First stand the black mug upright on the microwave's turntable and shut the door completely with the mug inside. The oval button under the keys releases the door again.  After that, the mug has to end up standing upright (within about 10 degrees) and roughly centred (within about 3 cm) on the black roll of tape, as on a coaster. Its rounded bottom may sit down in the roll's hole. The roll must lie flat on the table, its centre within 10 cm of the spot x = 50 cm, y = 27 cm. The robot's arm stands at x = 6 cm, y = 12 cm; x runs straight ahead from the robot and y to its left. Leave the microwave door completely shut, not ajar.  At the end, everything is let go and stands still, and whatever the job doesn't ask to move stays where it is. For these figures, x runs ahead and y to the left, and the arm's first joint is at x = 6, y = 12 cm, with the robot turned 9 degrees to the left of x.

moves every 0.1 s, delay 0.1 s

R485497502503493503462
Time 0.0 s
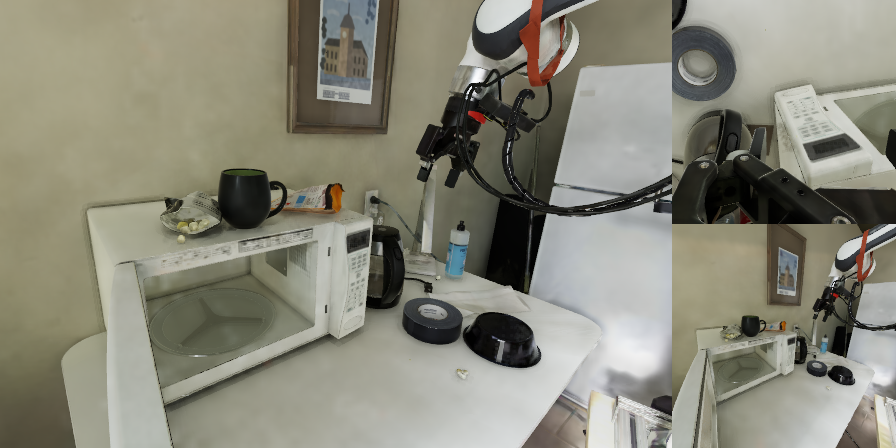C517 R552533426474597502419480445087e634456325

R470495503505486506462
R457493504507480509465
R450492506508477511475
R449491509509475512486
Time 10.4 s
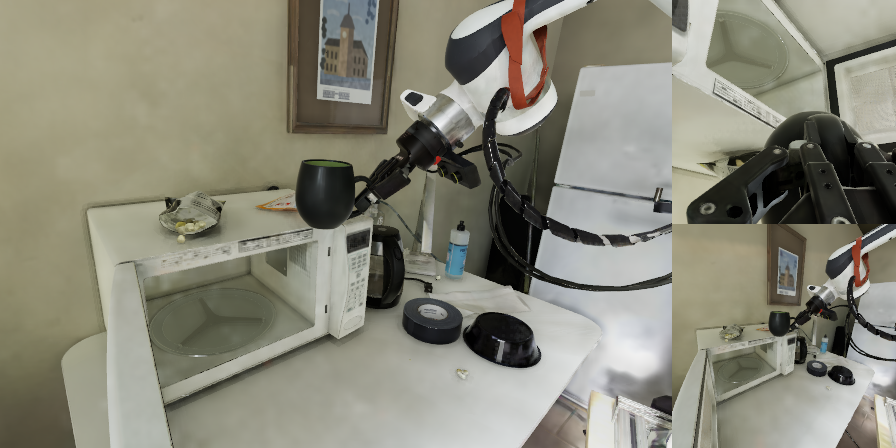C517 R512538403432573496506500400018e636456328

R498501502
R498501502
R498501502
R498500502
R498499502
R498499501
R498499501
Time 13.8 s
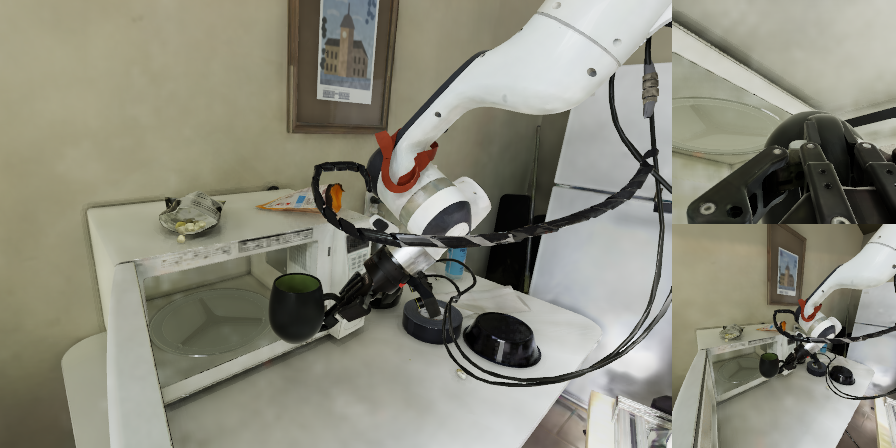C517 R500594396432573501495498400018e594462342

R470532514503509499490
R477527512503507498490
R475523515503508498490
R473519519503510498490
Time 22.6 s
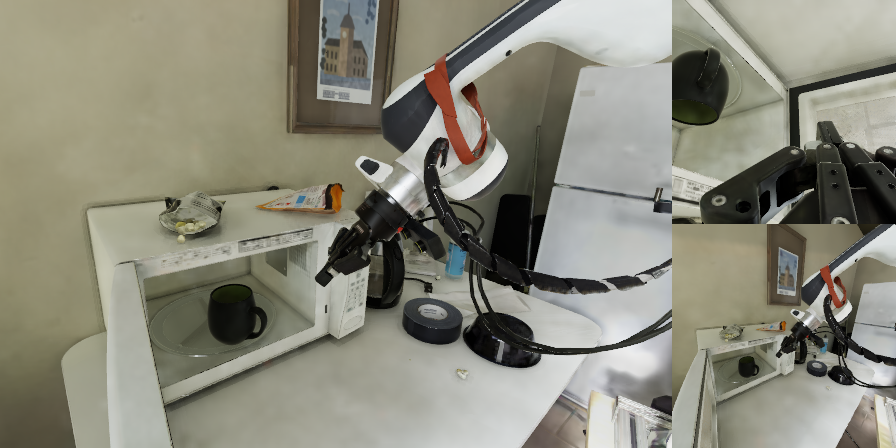C517 R496567384437577489516500401000e617455336

hold
R487492479501500497500
R475483457501500494500
R464474438502500492500
R458468431503501491500
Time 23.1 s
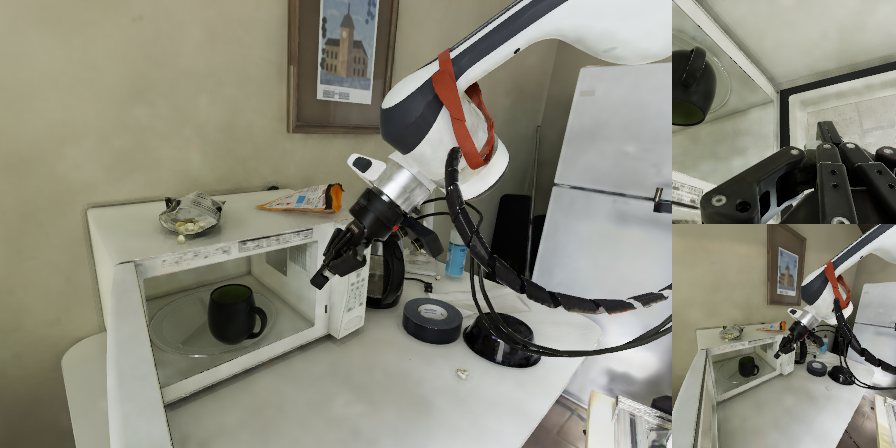C517 R493565377441580488518498402000e617455335

R456466432504502492500
R456467436503503492500
R454470438502503491500
R452472438501503490500
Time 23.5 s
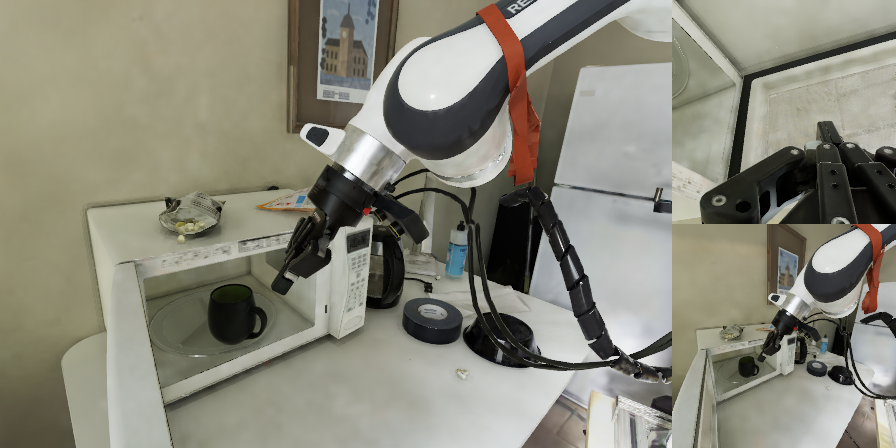C517 R482555354449586491518501402000e617455330

R443478441501502489500
R434485443501502488500
R424494446500501488500
R416501448500501487500
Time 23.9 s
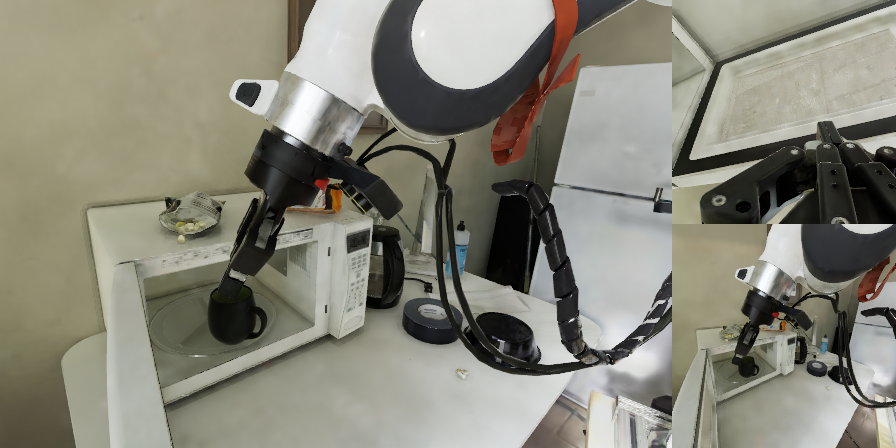C517 R470547335459591495517502401000e610456329

R410507449500501487500
R407510447500501487500
R421528456499500489500
R436544465498500491500
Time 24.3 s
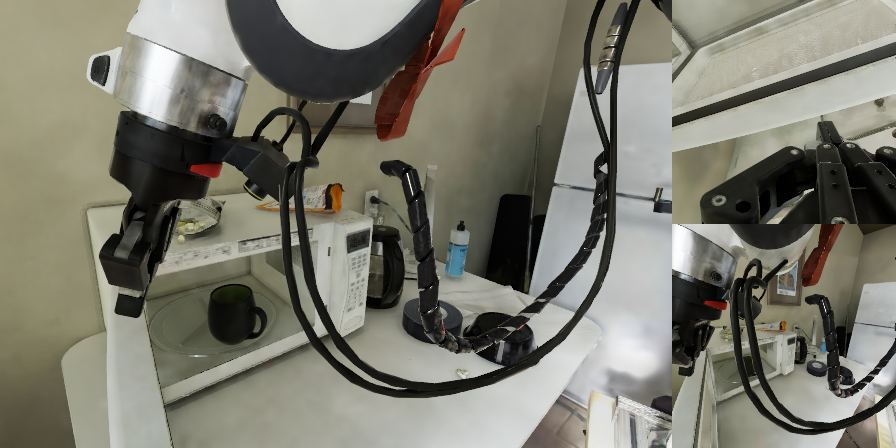C517 R451546321470595497516502401000e589462330

R458553479498500494500
R475553489499500497500
R486542492
R490530493
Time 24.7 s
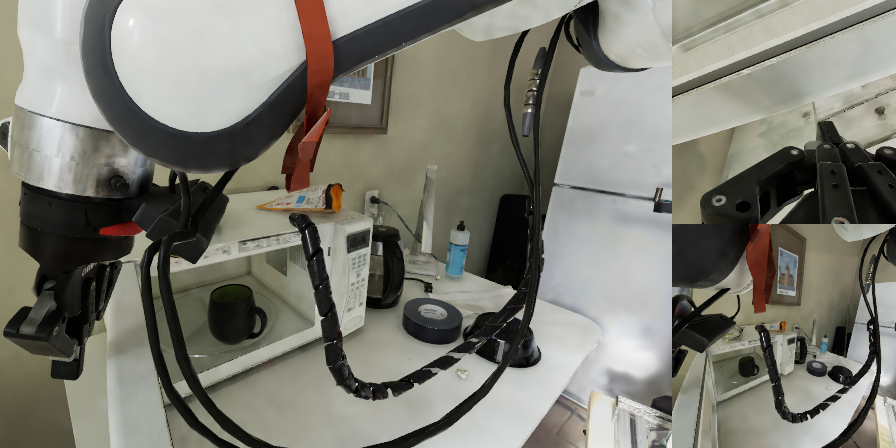C517 R441560317477597497515500401000e574471331

R491517492
R493511492
R493507492
R493506492
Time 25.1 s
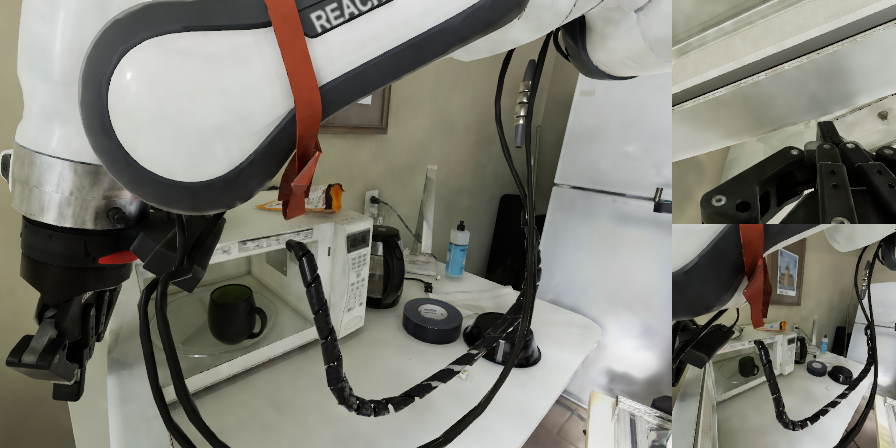C517 R441564317478597497515500401000e571473331

R493506492
R493506492
R494506493
R496506494
R497504497
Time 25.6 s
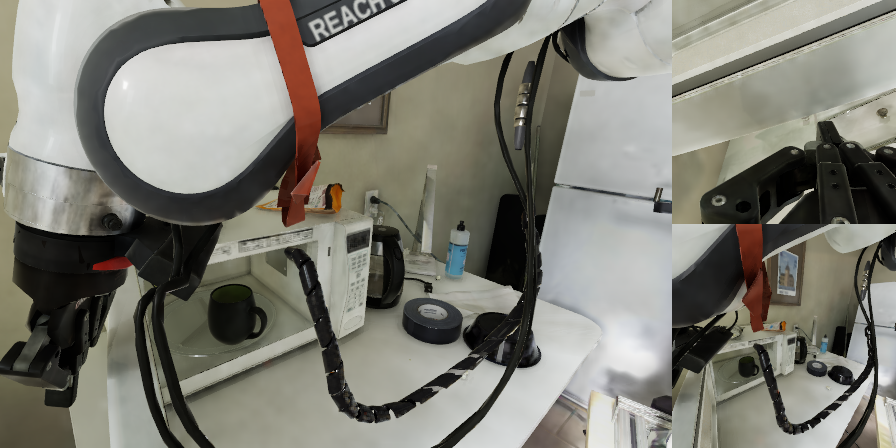C517 R440565316476597497515500401000e571473331

R498501499
hold
R499498501
R499498500
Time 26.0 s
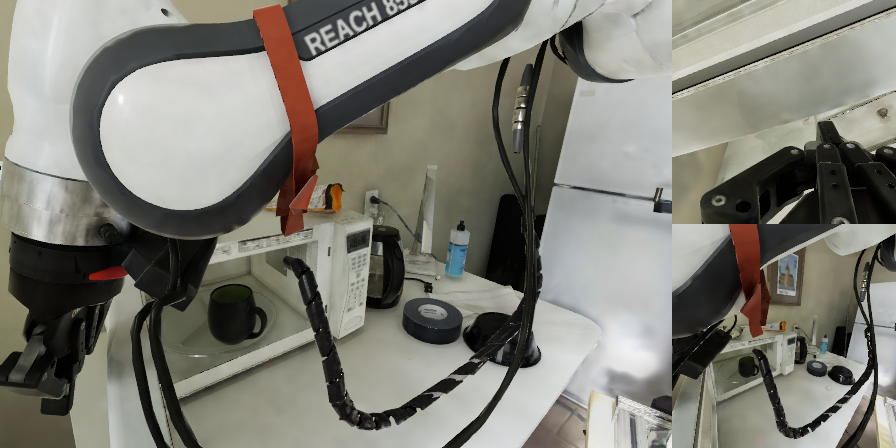C517 R439566315476597497516501401000e570474330

R500498499
R500498499
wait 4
R518500505499502499500
R535499511500504500500
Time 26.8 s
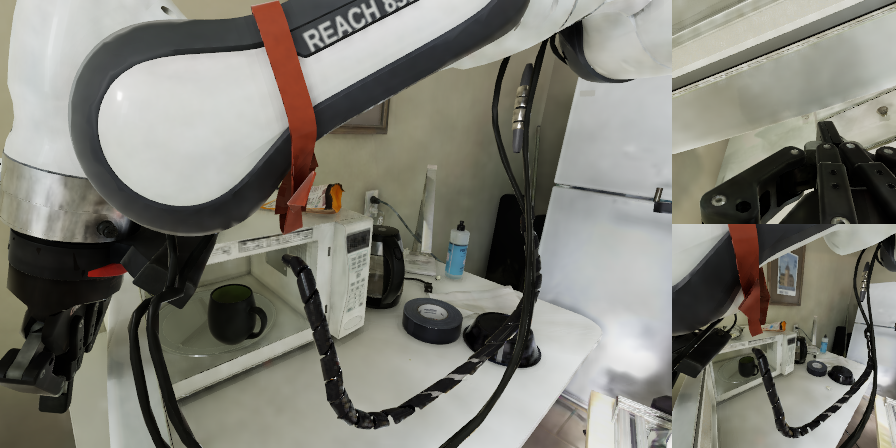C517 R439566315476597496515500401000e571473330

R556499519500507500500
R572497525500509502500
R586496531500513502500
R596498536501515502500
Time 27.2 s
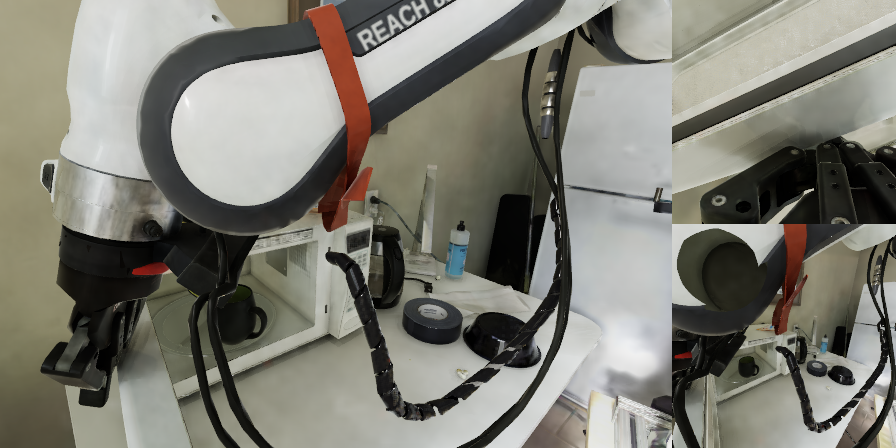C517 R448566318475597496509499400000e579468331

R601501544502516502500
R601502548502517502500
R596503555501517503500
R590503559501517503500
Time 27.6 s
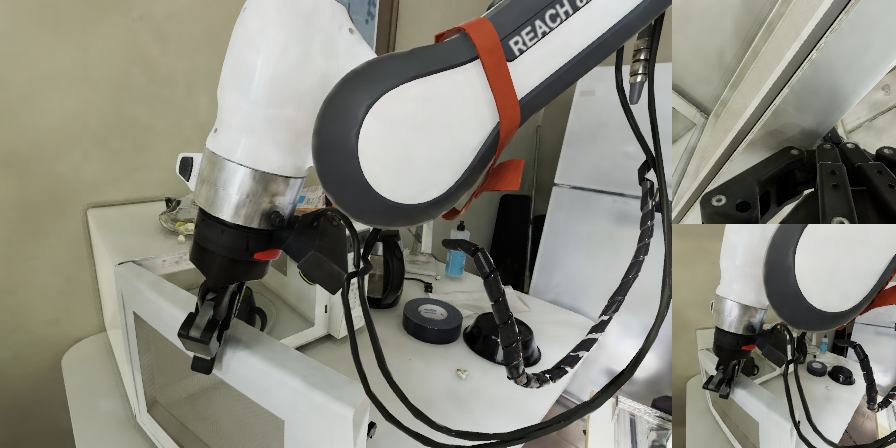C517 R470565330473596501494499400000e598459330

R581502565501516503500
R574502568501515503500
R565502572501515503500
R557502574502514503500
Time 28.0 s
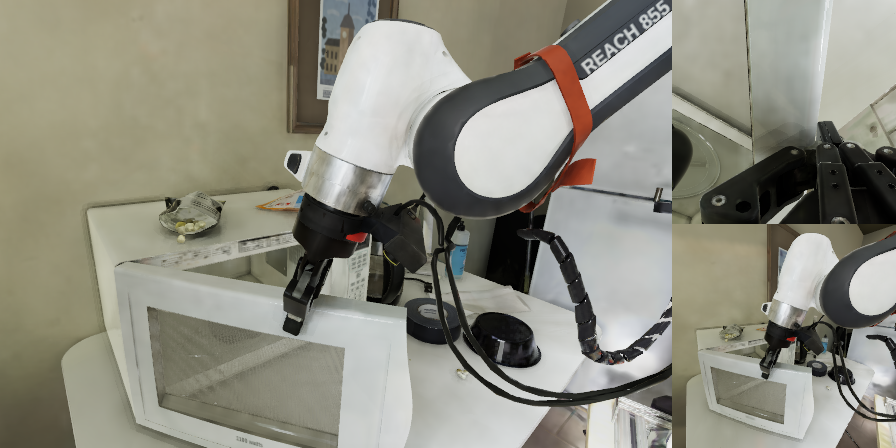C517 R490565349471596506477499403000e615455329

R548502577502513503500
R541502579503511503500
R531501582503511503500
R524501584503510503500
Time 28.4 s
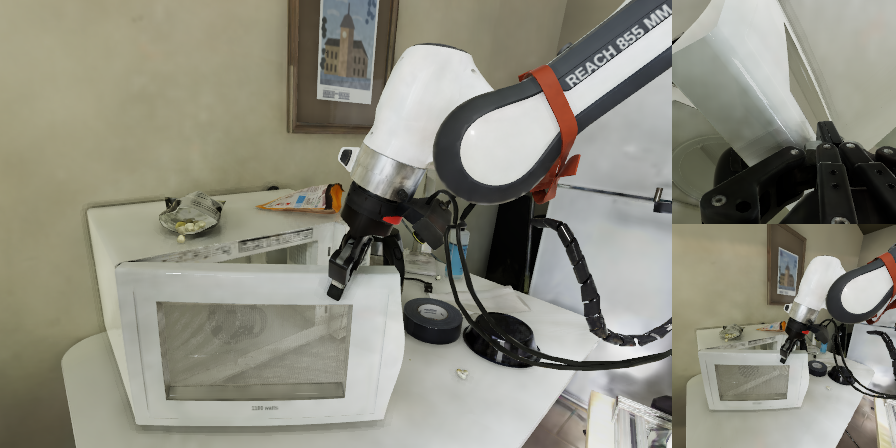C517 R503565373470595511461498408000e623455330

R516502581503510502500
R509503579503510501500
R501504573503509501500
R496505569503509501500
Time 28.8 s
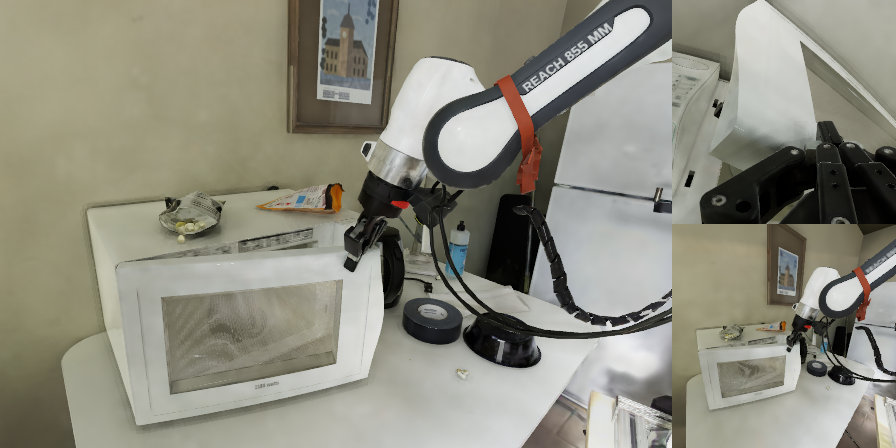C517 R509564396469594516449498414000e622455332

R493506564503508500500
R491506560503507500500
R488505548502504500500
R486505538
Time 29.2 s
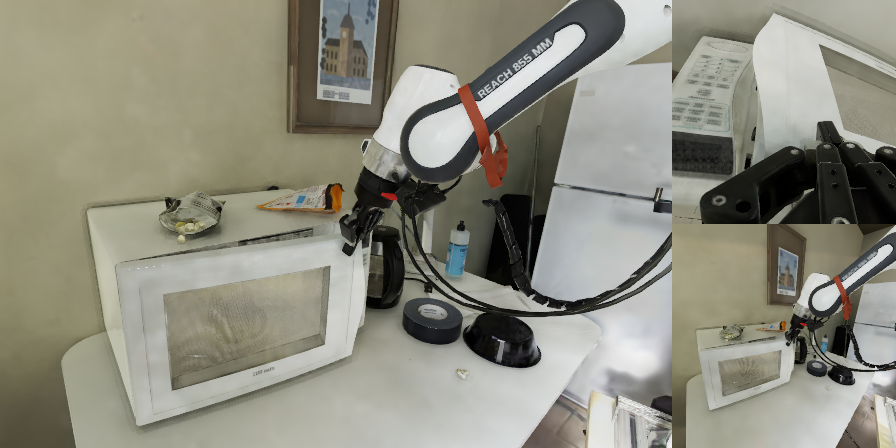C517 R508564414470593521440499420000e614456337

R484504530
R485504526
R485503526
R484501530
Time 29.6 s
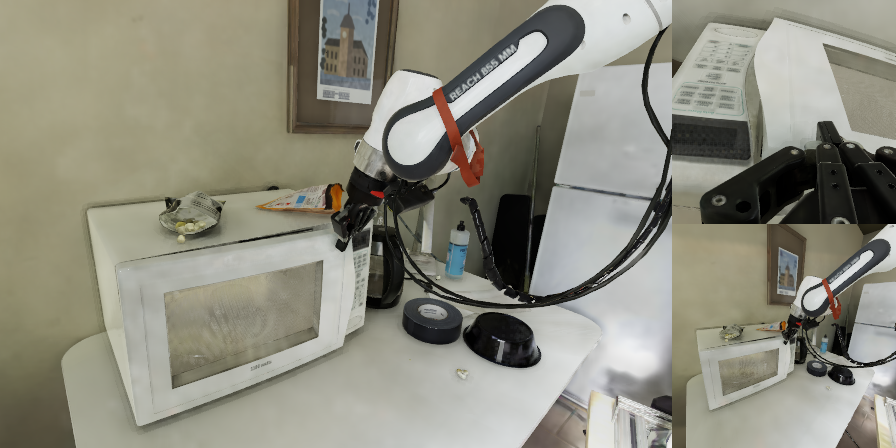C517 R505565420470593521439498421000e609457341

R485500529502498500500
R487500526503498500500
R490500522503498500500
R493500518503498500500
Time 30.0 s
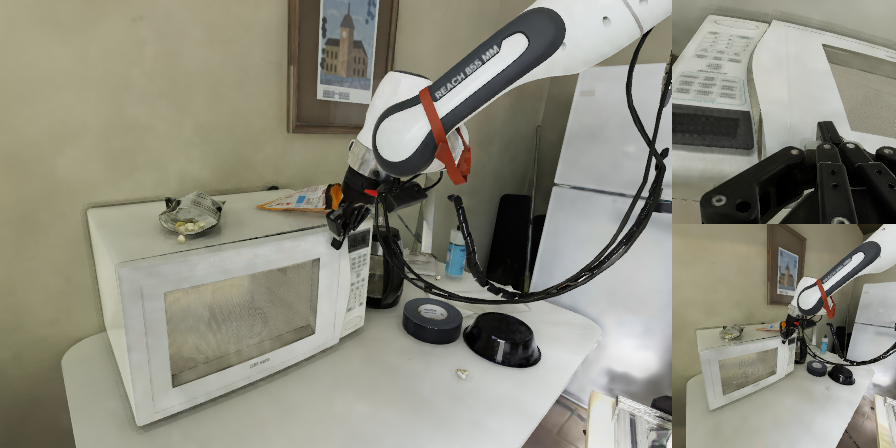C517 R503565423470593521439498421000e606458342

R495500515503498500500
R496500513502498500500
R496499513
R496499513
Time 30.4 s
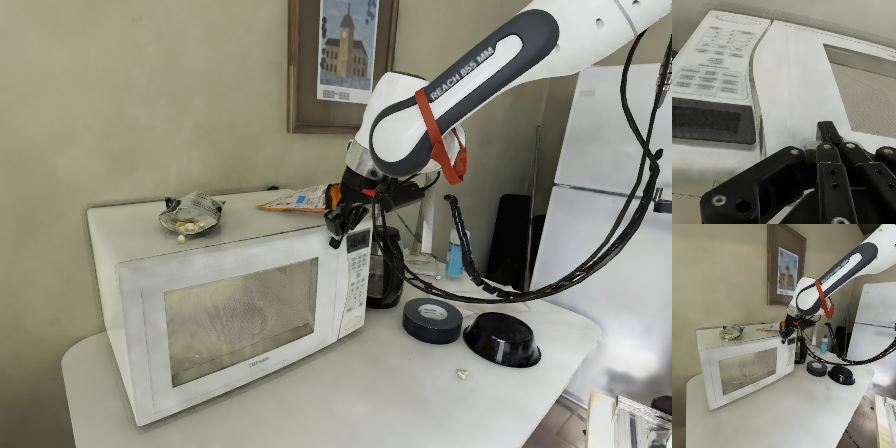C517 R502565424470593521439498421000e605458343

R496499513
R496499513
R496499513
R496499513
R496499513
R496499513
R496499513
R515502500
R533504488503500500500
R545521491503503501500
R555538492504506502500
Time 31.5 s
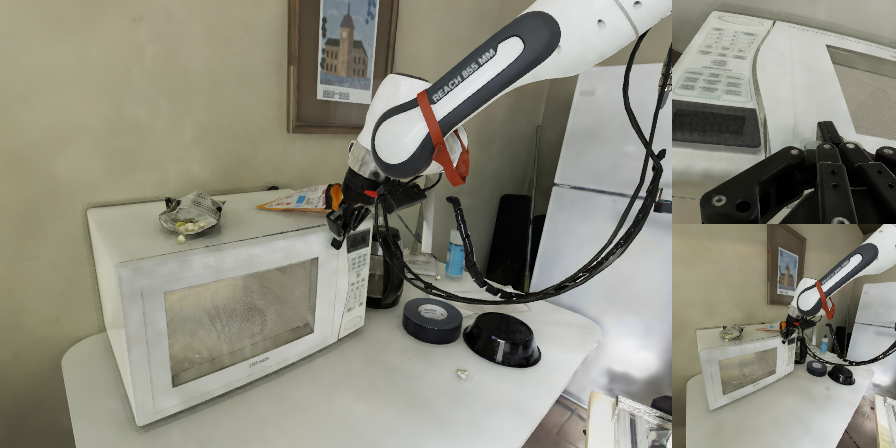C517 R505566425470593522439499421000e605458343

R554552499504509503500
R549562505504511503500
R540567508504511504500
R531571511505510504500
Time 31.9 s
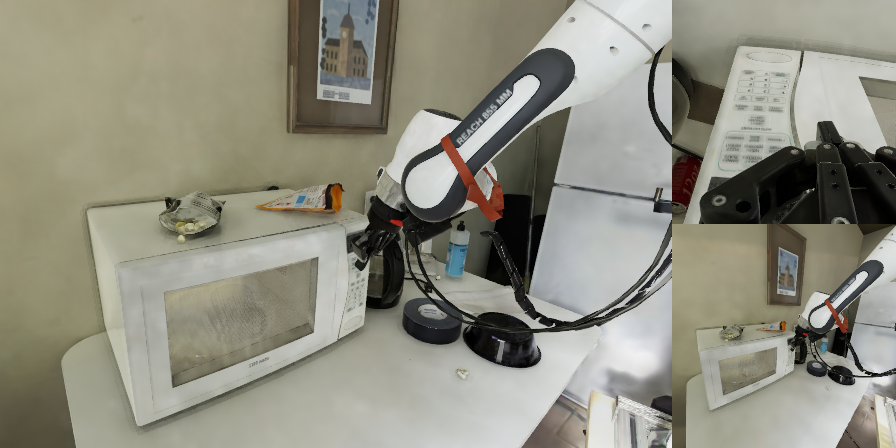C517 R518580427469591528432500426000e606459344

R522575512505509505500
R516578512506506505500
R511580512507505506500
R508580512507504506500
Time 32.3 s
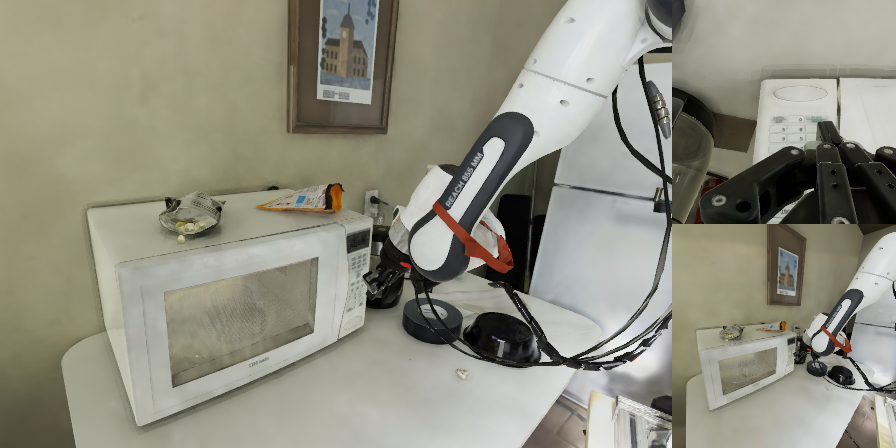C517 R525600432468587537425500434000e594465355

R500570514506503506500
R490559518504503506500
R481538522503502505500
R475521523501501504500
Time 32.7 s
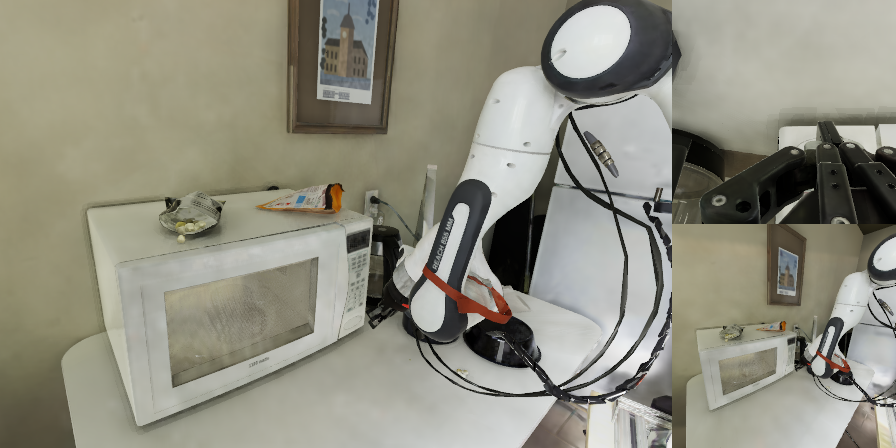C517 R528621436466583543423502436000e582479370

R475507521500500503500
R478500517
R483499513
R486500510
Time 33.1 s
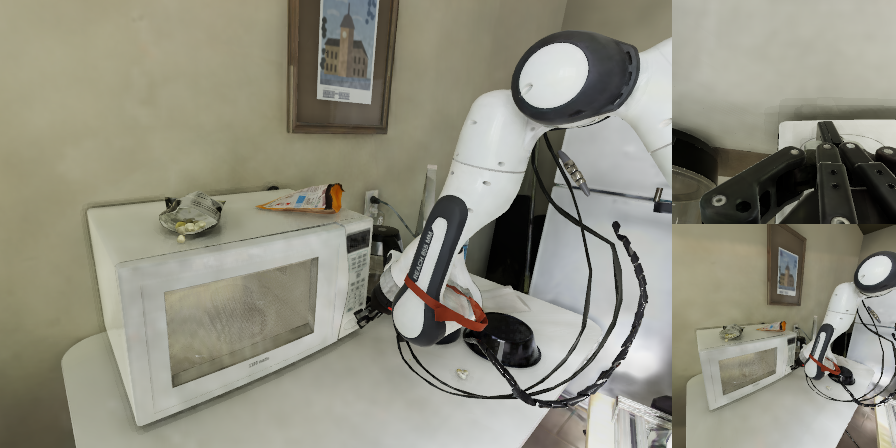C517 R521624444465582545423502437000e578486375

R489500506
R490499505
R492498503
R492497502
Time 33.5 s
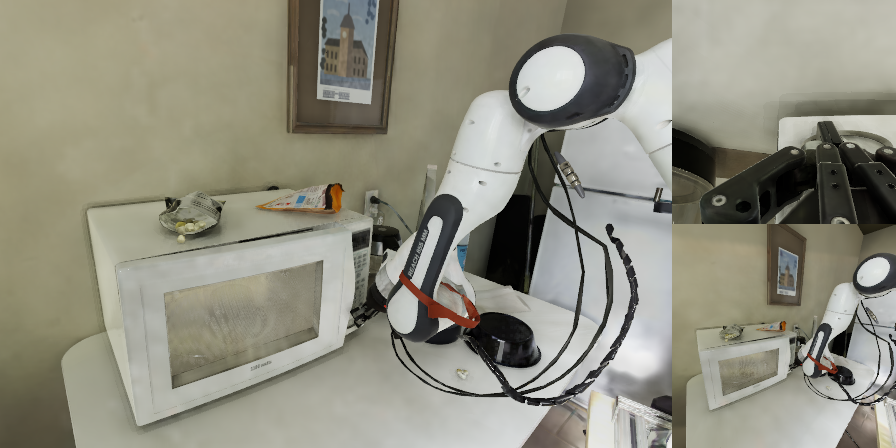C517 R520625445465582545422501437000e578487375

R493497502
R492497502
R493497502
R493497502
